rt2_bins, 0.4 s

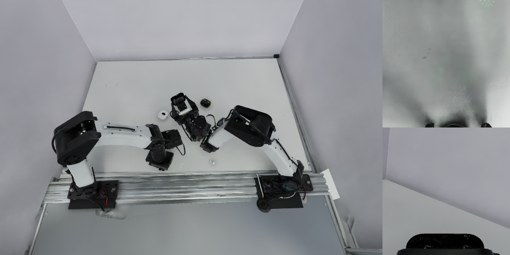R 350 35 142, 91 41 11, 38 -90 23, 68. L 96 121 16, -14 0 -99, -30 -95 4, 38. Camera -197 -12 876, 49 0 -87, -3 -100 -2

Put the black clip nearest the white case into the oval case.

0 128 128 128 128 128 128 100 128 128 128 128 127 128 202
